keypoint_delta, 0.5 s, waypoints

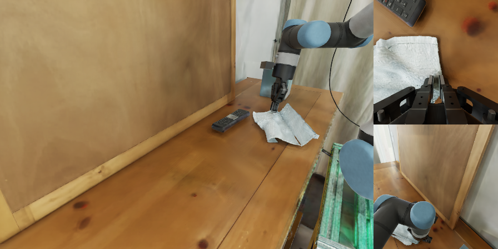R 330 330 819, -16 97 -19, 10 21 97, 9. Camera 360, 0 44 90, 100 0 0

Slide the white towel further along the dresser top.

R499491504501502509499498491
